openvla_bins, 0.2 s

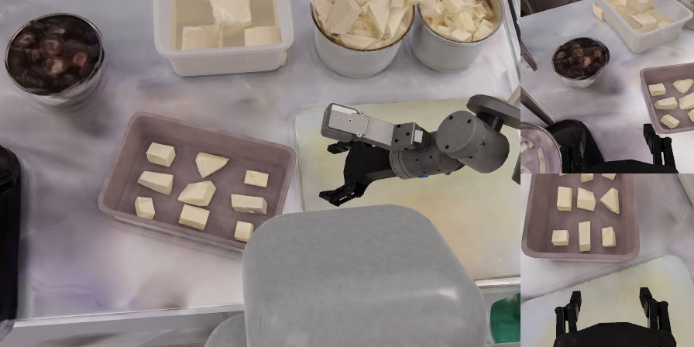R 110 -2 1009, -61 14 78, 20 -92 32, 71. L -380 -13 898, 27 -48 84, 95 29 -14, 72. Camera 1051, 0 -40 -92

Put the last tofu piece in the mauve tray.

done
